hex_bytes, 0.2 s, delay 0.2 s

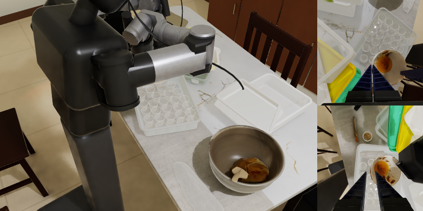R -61 810 1046, -1 93 38, 95 -12 30, 28. L 23 825 1097, 22 90 -37, -69 -12 -72, 5. Camera 978, 0 70 72, 100 1 0

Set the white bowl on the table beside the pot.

804805846800800800BC0800800800800800800FFF
